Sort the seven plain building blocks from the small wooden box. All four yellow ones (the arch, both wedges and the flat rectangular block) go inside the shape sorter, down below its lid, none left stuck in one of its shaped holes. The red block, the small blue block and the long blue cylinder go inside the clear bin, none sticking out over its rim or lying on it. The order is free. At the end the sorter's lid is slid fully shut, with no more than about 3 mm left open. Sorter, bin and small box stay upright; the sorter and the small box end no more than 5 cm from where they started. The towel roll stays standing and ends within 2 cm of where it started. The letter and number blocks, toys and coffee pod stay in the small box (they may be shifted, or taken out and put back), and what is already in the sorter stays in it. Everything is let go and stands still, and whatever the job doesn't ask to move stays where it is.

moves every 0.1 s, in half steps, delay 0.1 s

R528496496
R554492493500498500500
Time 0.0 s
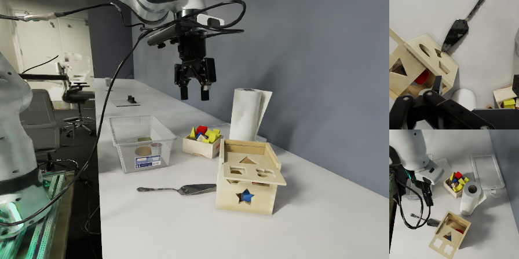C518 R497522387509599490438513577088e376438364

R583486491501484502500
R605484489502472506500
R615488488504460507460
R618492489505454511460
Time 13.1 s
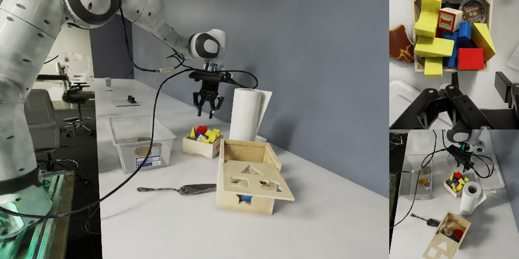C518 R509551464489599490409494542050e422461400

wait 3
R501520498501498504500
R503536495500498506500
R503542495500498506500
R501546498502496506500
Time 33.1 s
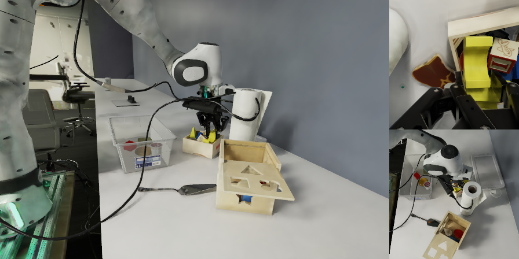C518 R517565442513597519421498561042e412449387

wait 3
R498498499
R498498499
R498498499
R498498499
R497498497500500500460
R497498497500500500460
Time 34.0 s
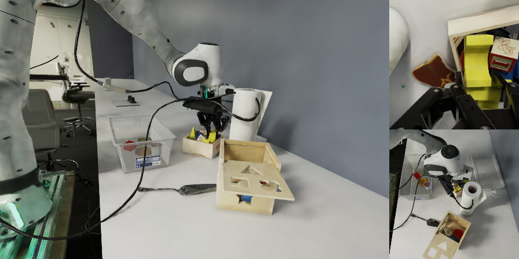C518 R518565442513597519421498561040e413449387

R497498497500500500460
R497498497500500500470
R497498497500500500470
R497498497500500500470
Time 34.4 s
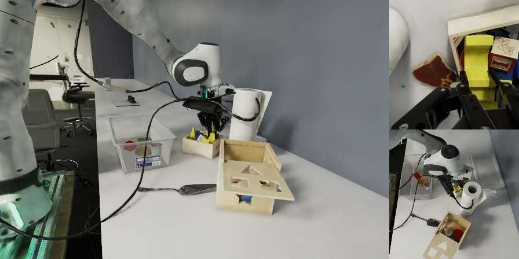C518 R518565442513597519421498561030e412449386

R497498497
R497498497
R497498497
R497498497
R495484495
R493472491
R490454488
R487442485
R485432484
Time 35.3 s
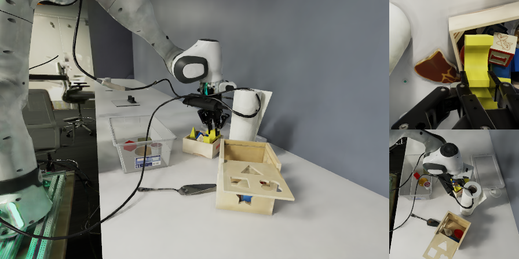C518 R518561442514597520421499561030e411448385

R484426482
R487448483
R492470486
R496492487
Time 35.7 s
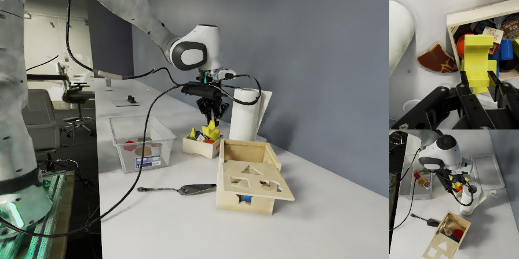C518 R516550441514597522421498561030e406445383

R499504488494498502490
R499508488494498502490
R499508488495500504490
R500506492
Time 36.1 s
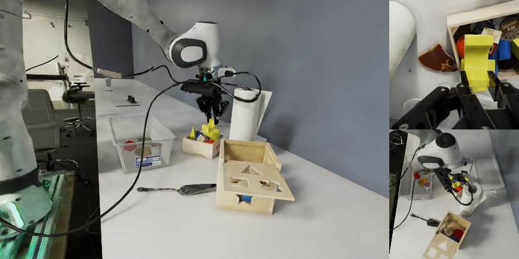C518 R516550440514597521421498561030e405445382

R501504496
hold
R503502503
R504500505
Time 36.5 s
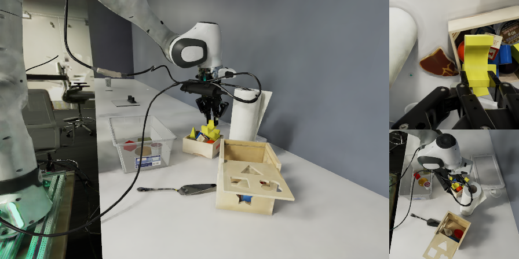C518 R515551439513597519421498561030e405445382

R504500505
R504500505
R505500505
R505500503
R505500503
hold
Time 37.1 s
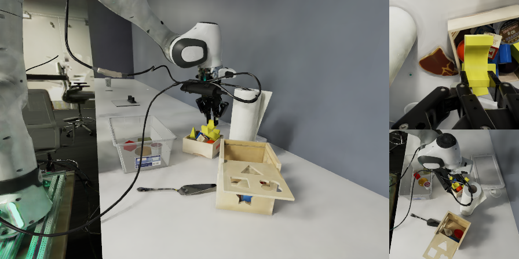C518 R516551440513597519421498561030e406445382

hold
hold
hold
hold
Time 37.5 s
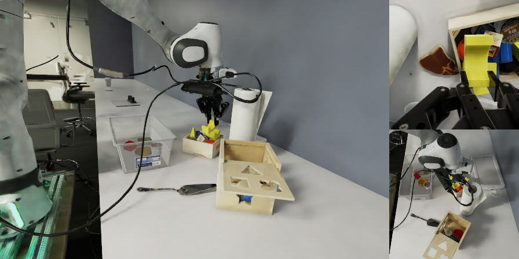C518 R516551440513597519421498561030e406445382

hold
R489476491
R478452481
R460434468
R442422458
R439424438
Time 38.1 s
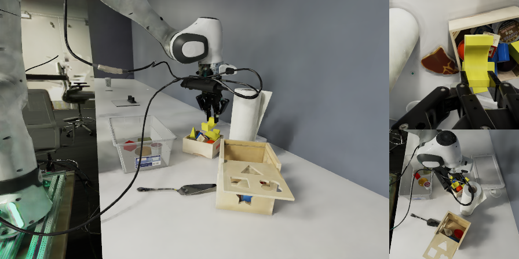C518 R515545438512597519421498561030e402443380

R441436423
R457454406
R473466399
R491478396500496500490
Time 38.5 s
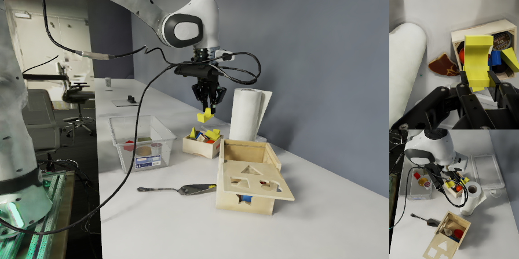C518 R511536427512597519423498563030e395441375

R502486398499496502490
R511490401497496503490
R519492407497496505490
R529490411495496505490
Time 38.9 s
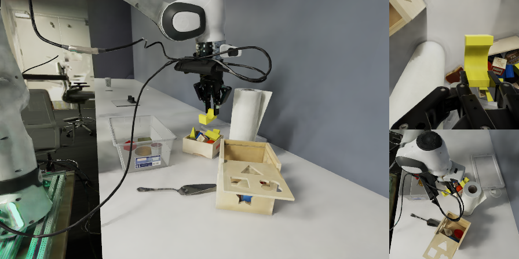C518 R513534411510598517424497565030e394440371

R536490415495496505490
R545494416495496505490
R549500417496496507490
R553504416496496507490
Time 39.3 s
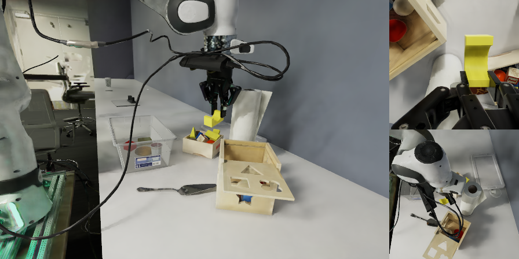C518 R517532400508599515425496566030e396441371

R555506418496496507490
R558510419496496507490
R557514421496496507490
R557522423498496507490
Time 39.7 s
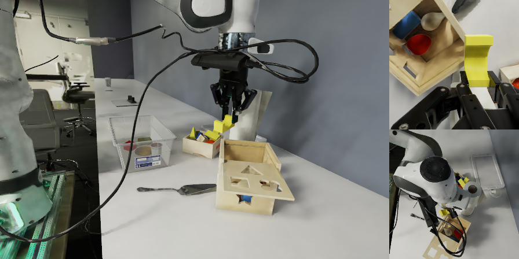C518 R523533386504599511427495568030e403443371

R556528426500496506490
R551548440501494504490
R545564454503494503490
R532582482506494500490
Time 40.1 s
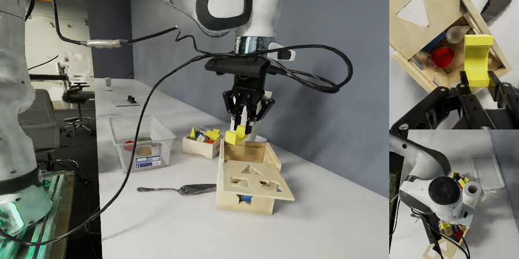C518 R530539373500600507428495569030e412447372

R526592503508494498490
R521598515507494496490
R514600519509494495490
R508594521509494495490
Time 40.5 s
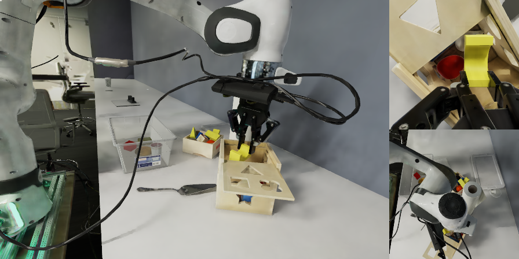C518 R532550372498600507428494569030e418450373

R504584522509496493490
R503554518509496493490
R501528516509496493490
R502510514510496493490
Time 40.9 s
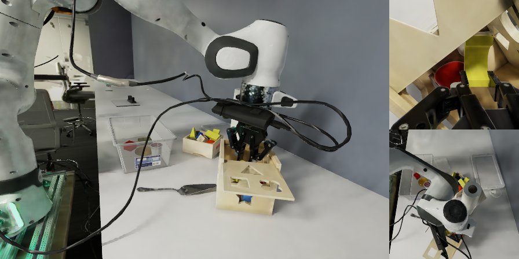C518 R533562373497600506428494569030e423453375

R502502514510496493490
R502502514510496493514
R500502515510496493511
R497502511509496493511
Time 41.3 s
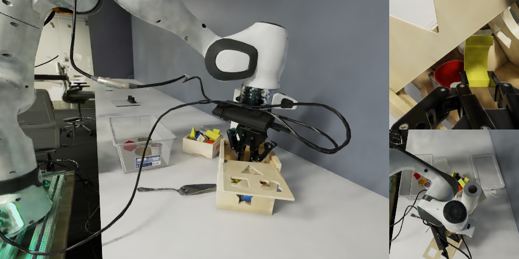C518 R534562373498600508427494568033e423453375

R493500506505498496505
R492496502
R494494502
R496494501
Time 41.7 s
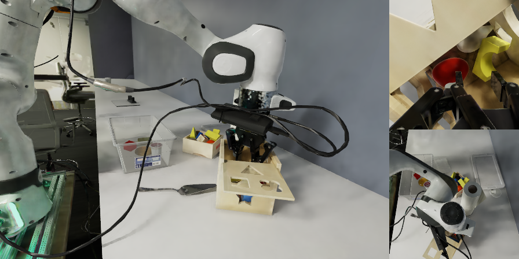C518 R533563374500599510426493567041e422453374

hold
hold
hold
hold
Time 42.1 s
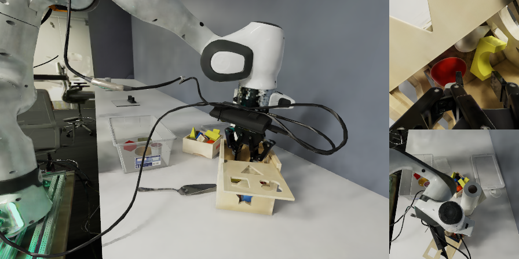C518 R533562374500599511426493567041e421452374

R501486498
R501468496
R500444492
R497426490
R494414487
R494408485
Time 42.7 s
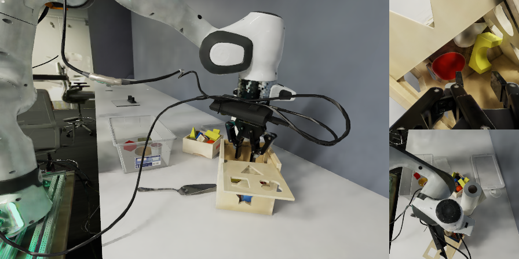C518 R533554375502599513426493567041e418450373

R495410481495500505500
R495412476493500506500
R496440478491500507500
R498466480491502507500
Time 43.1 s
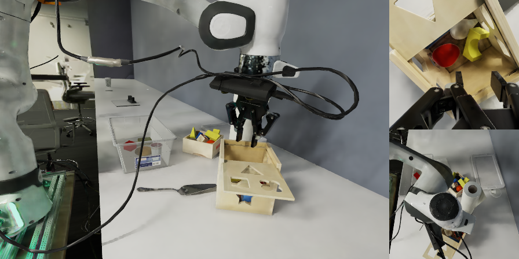C518 R532542374503599514425493566041e414448372

R499486482491502507500
R499498482491502507500
R499500482491502507500
R501498483491502507500
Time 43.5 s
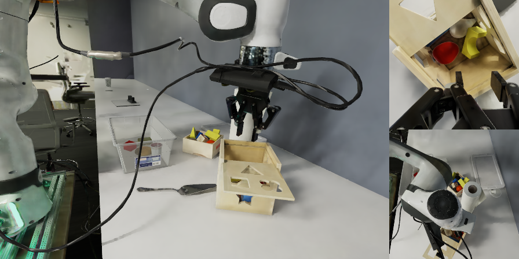C518 R532540374503599514425493566041e413447371

R502498487493504504500
R508498491495504504500
R507502496495504504500
R507502496495502504500
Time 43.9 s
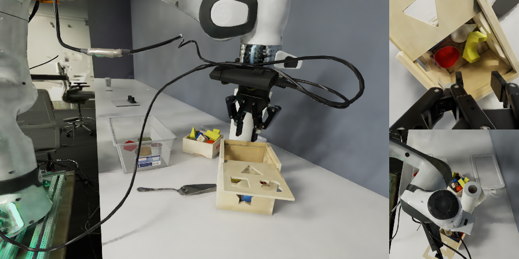C518 R531540372501599512425493566041e414447371

R508502498
R506502500
R504502501
hold
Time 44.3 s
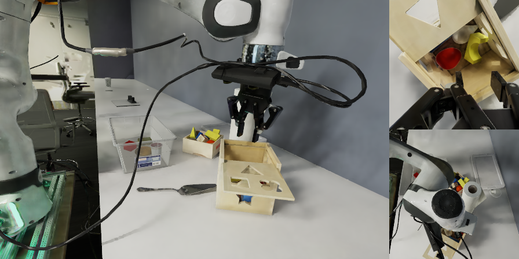C518 R532540372500599511426493567041e415448372

hold
hold
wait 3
R494474508502512499500
R490450515504522501500
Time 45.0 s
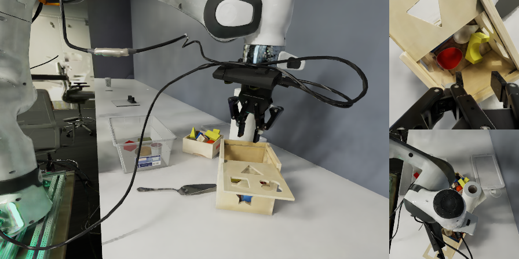C518 R533540372500599510426493567041e415448372

R477438536507534502500
R466434555509540502500
R454450571509544502500
R446466582511546503500
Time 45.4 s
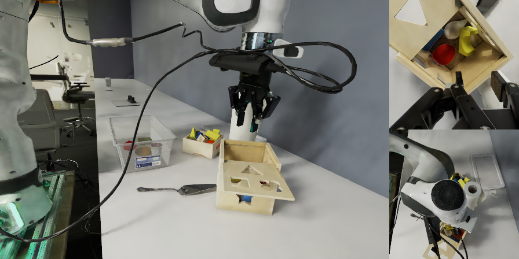C518 R531533376500599512438491578041e412447372

R439488584511550503500
R434500583512552505500
R437508585513552502507
R441510585513552501507
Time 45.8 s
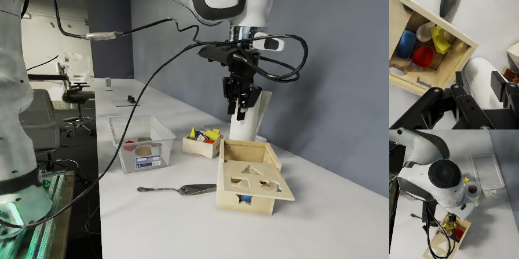C518 R525530388500599514460487591041e407444373

R446514586514554498506
R448516586514554498500
R450518587515554500500
R452520587516554499500
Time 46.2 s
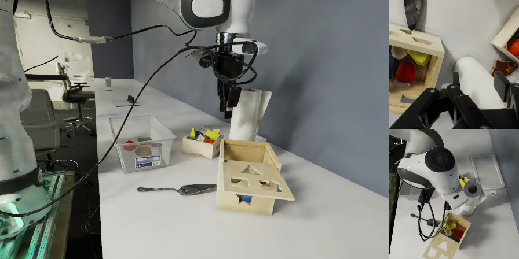C518 R519532401503599516489484598048e401442373

R457524589516554499500
R461528590516554499500
R468534590516554499500
R473536589516554499500
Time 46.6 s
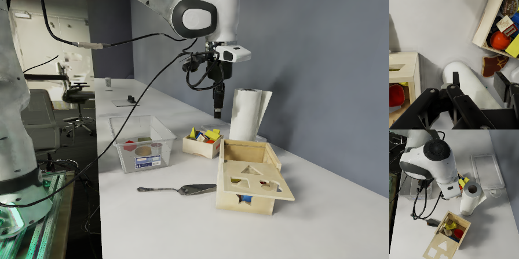C518 R515536414507598519515480597048e398441374

R483542586515554502500
R491544584515552502500
R500550581515550502500
R510558580513548502500
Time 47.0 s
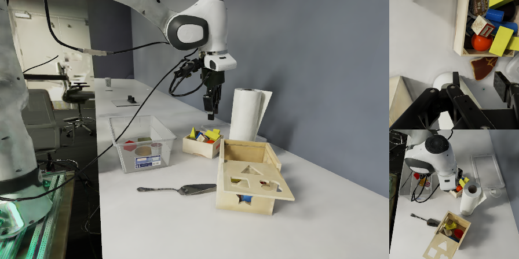C518 R514541426511597521539476589048e399442376

R508546558511536501500
R511544553510526499500
R512538549508518500500
R514534548508516500500
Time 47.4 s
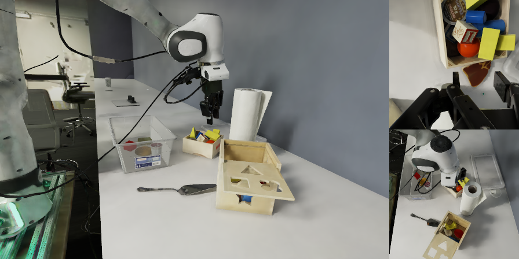C518 R515547433514597521551475582048e402443379

R512526540508512500500
R513522538508508498500
R512520536508506498500
R512518534508504498500
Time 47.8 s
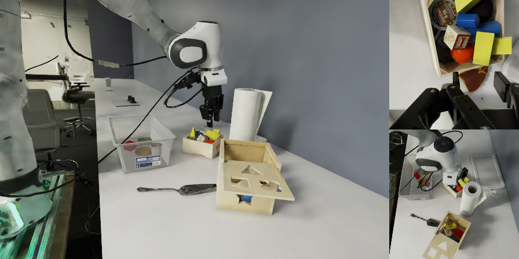C518 R516551438514597521554475580048e405445382

R509516533508504500500
R511516530506504500500
R511514530506504498500
R511514530506504498500
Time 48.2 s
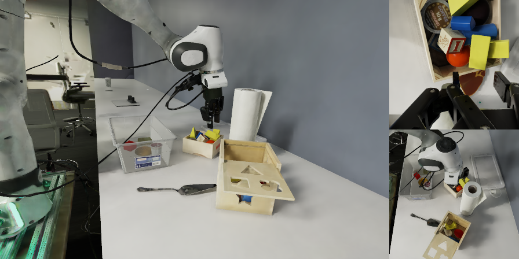C518 R517553440514597521554475580048e407445383

R510514528506502498500
R509512523506502498500
R507508517506504498500
R506504515506504498500
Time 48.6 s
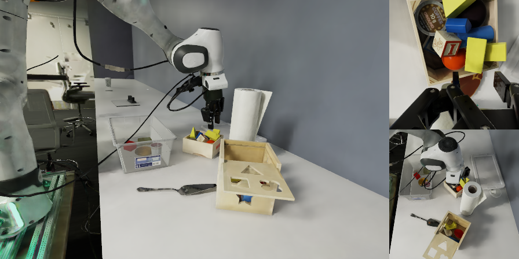C518 R518554442514597521554475580048e408446384

R504502513506504498500
R504502513506502498500
R503504512506502498500
R503504510506502500500
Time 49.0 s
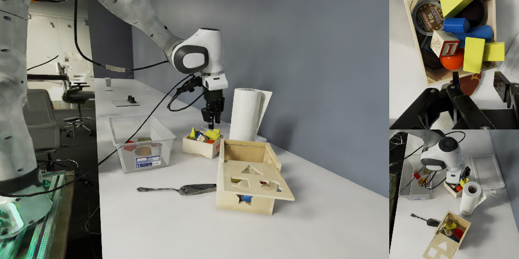C518 R518554443515596522555474580048e408447385

R502504506
hold
hold
hold
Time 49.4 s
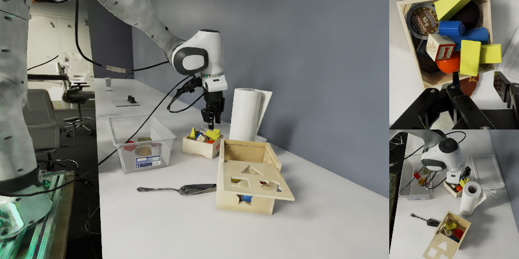C518 R518555444515596523556472578048e409447385

hold
hold
hold
hold
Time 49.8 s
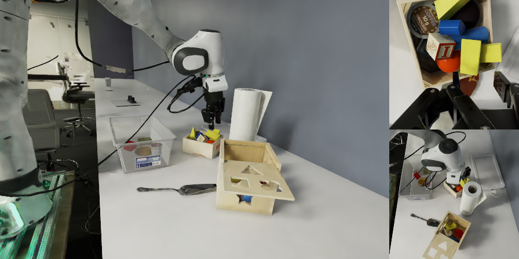C518 R519555444515596524556472578048e409447385

R504518505500502500500
R509534508498504501500
R511542509499506502500
R511548509499506502500
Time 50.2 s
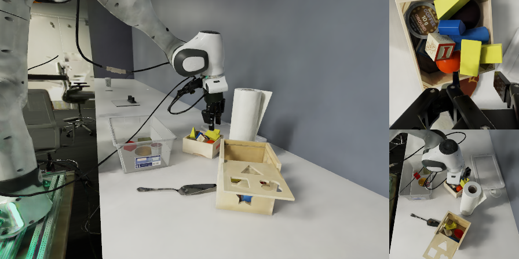C518 R519557444515596524556472578048e410448385

R512542511
R510534512
R509526510
R507522509
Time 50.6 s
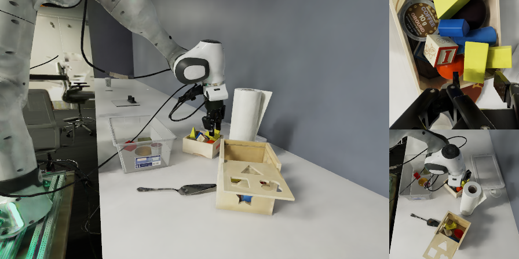C518 R520563445514596523557473578048e413450387

R507520509
R507520509
R505520509
R504514507
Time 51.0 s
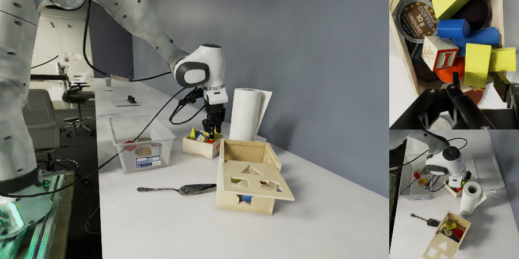C518 R520566446514596523557473578048e414451388

R504510505
R505504503
R505502503
R503500503
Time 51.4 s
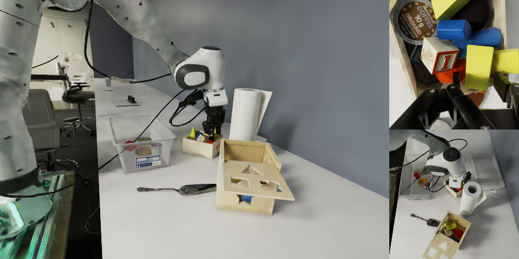C518 R520567446514596523557473578048e415451389

R503500503
R503502503
hold
hold
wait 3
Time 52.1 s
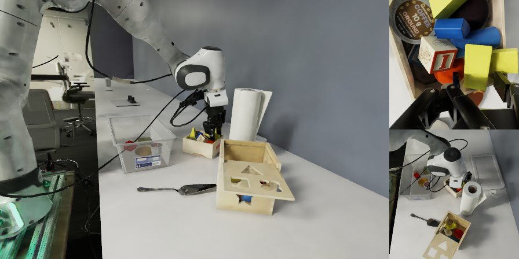C518 R521567447514596523557473578048e416451389

hold
hold
hold
hold
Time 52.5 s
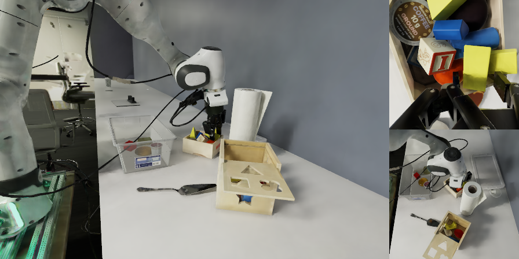C518 R521567447514596523558473577048e416451389

R499498498500500500460
R499498496500500500460
R499498496500500500460
R499498496500500500464
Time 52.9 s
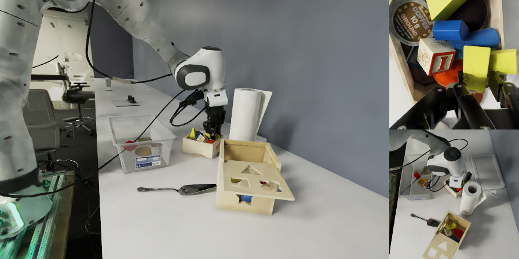C518 R521567447514596523558473577031e416451389

R499498496500500500469
R499498496500500500470
R499498496500500500470
hold
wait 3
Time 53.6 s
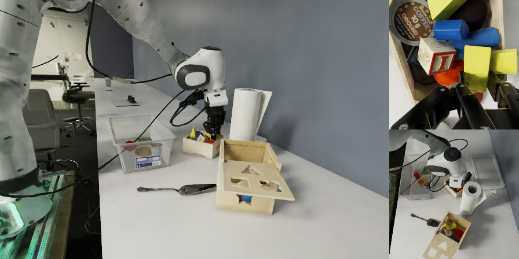C518 R521567447514596523558473577030e415451389

R494484502
R492470502
R488452503
R482438503
R478426502
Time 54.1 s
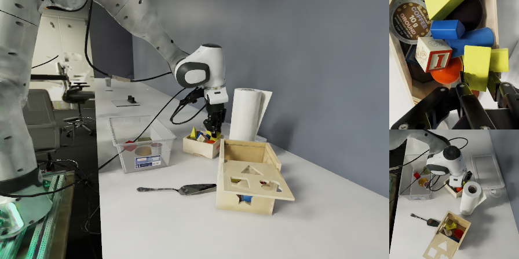C518 R521563447516596524558471576030e413450388

R475422501
R479442498
R484466494492498502490
R489488491492498502490
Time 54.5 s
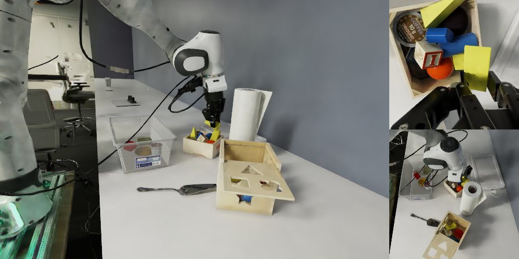C518 R519554449516595526558470576030e410448386

R491502490492498502490
R491506492492498502490
R491506492492498502490
R494504493494500502490
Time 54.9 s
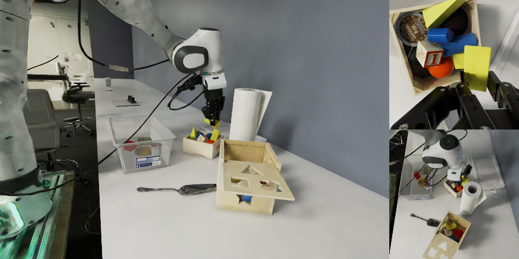C518 R519553448515596524557472577030e409447386

R497500497
hold
hold
hold
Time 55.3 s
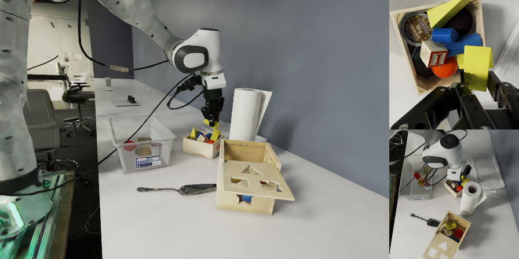C518 R518553447515596523558473577030e409447386

hold
R491486476
R482476451
R473468427500492500490
R462462411500484500490
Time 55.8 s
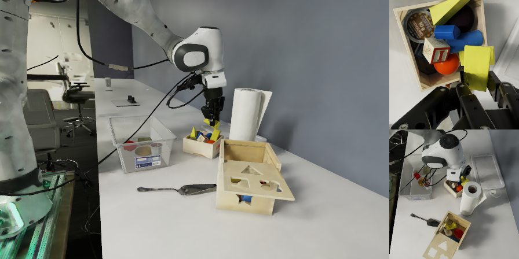C518 R518552445515596522558474577030e407446384

R456462404498470499490
R454462403497462497490
R452466406497454497490
R455468407498450494490
